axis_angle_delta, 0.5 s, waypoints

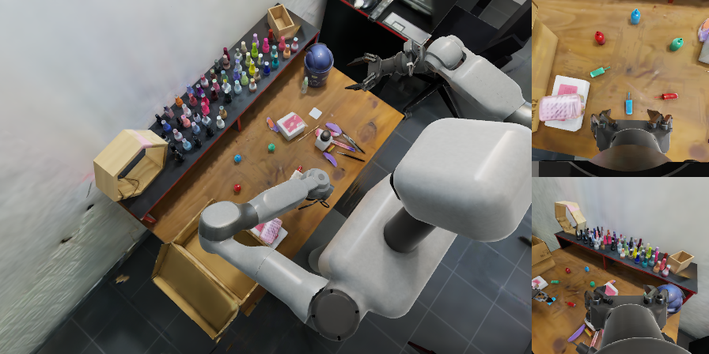R 371 -457 334, 70 39 -61, 52 -85 5, 89. L 277 -66 55, 21 3 -98, 13 -99 0, 89. Camera 172 245 1330, 18 -22 -96, -77 -63 0

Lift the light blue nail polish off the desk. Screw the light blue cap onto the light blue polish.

right position: 13.0 8.7 -9.9; rotation: -0.07 0.12 0.99 17.0
left position: 0.0 0.0 0.0; rotation: -0.94 -0.16 0.29 0.1
